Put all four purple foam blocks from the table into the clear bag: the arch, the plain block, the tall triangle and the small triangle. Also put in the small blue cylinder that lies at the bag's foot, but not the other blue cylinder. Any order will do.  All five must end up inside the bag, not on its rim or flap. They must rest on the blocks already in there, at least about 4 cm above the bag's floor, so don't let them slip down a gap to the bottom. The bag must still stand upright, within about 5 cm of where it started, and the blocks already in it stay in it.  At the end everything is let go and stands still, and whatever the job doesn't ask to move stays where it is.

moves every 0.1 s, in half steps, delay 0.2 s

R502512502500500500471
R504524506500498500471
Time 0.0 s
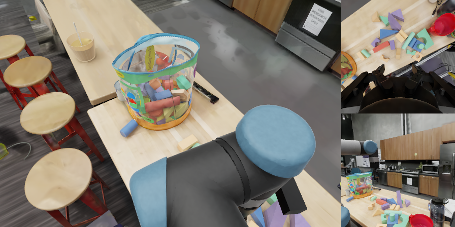C552 R530622278502600501508501400085

R507558515500496502473
R508584523498494502488
R514622531498492502500
R515638535498490502500
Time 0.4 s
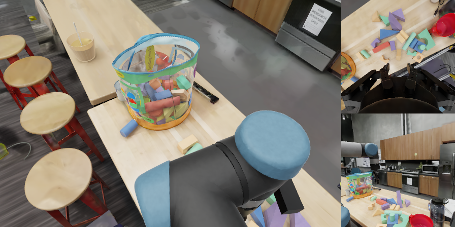C552 R531628280503600501509501400057

R517652537500490504500
R515652539498490504500
R511634535498490504500
R508618531498492504500
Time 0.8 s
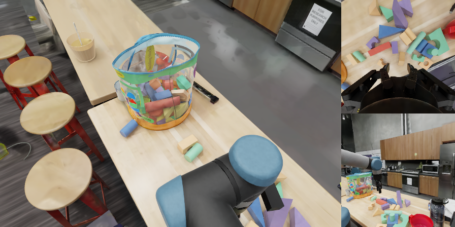C552 R535651286502600501514501401056

R505580518500494502500
R501558512
R498524506
R494514504
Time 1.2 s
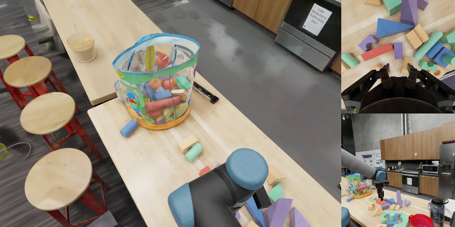C552 R538670291501600500518500402056

R492504499
R494504500
R494504500
R494504500
R496502500
hold
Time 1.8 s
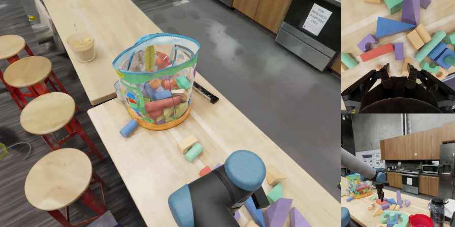C552 R538672291501600500519500402056

hold
R508510501500498502500
R516520499
R532546498500496502500
R542562497500494500500
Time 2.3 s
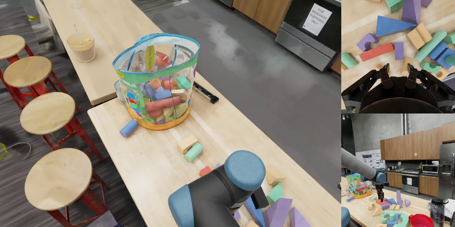C552 R538673292500600500519500402056

R534568497
R520560497
R506544496
R506536496
